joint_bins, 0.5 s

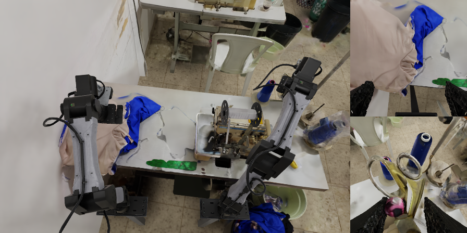R joints -29 107 120 -57 4 -4, 430 -469 323, 59 -41 -70, -49 -87 9, 48. L joints 12 77 98 -85 6 10, 271 263 309, 44 -1 -90, 0 -100 1, 94. Camera -138 17 988, 52 -1 -85, 2 -100 3

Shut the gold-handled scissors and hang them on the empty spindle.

106 137 110 157 132 141 110 128 128 128 128 128 128 255
